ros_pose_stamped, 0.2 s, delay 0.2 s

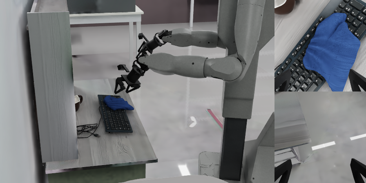R 605 -292 162, 80 -7 -60, 2 -99 15, 89. L 610 234 114, 58 -9 -81, -51 -82 -27, 89. Base. Camera 223 2105 879, 15 -92 -37, -99 -16 0
right_pose: {position: {x: 0.6052, y: -0.2921, z: 0.1620}, orientation: {x: 0.894, y: 0.042, z: 0.442, w: 0.063}}
right_gripper: {position: 0.0894}
left_pose: {position: {x: 0.6096, y: 0.2340, z: 0.1137}, orientation: {x: -0.904, y: 0.297, z: -0.302, w: 0.049}}
left_gripper: {position: 0.0893}
base: {forward: 0.0000, left: 0.0000, turn_left: 0.000}

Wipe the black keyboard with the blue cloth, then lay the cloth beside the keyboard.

right_pose: {position: {x: 0.6053, y: -0.2921, z: 0.1621}, orientation: {x: 0.894, y: 0.041, z: 0.442, w: 0.063}}
left_pose: {position: {x: 0.6239, y: 0.2128, z: 0.0970}, orientation: {x: -0.872, y: 0.436, z: -0.215, w: 0.049}}
